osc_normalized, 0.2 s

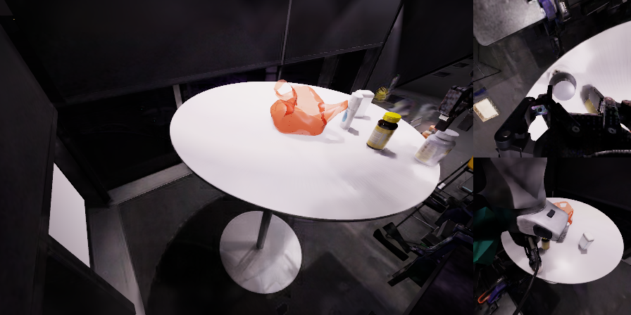R 348 -163 114, -2 3 -100, 42 91 2, 64. Camera 294 520 332, 65 -44 -62, -54 -84 3

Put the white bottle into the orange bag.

[-0.012, -0.002, -0.002, -0.001, 0.004, -0.003, -0.47]
